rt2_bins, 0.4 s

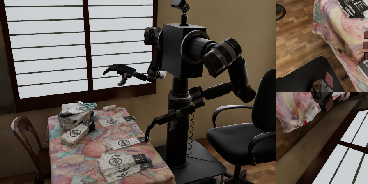R 353 -473 239, 93 1 -38, 1 -100 0, 117, tips -37 84 168, 68 210 227, 65 238 202, 65 258 170. L 207 221 59, -3 -69 -72, -82 -40 42, 117, tips -32 -92 164, 54 -216 210, 50 -244 186, 46 -261 153. Camera 947 1677 957, -32 -88 -34, -94 34 0

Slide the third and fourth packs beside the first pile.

0 128 128 128 128 128 128 0 128 128 128 128 128 128 128 128 128 128 128 128 128 128 139 128 128 128 10 128 128 128 128 128 128 128 128 128 128 128 128
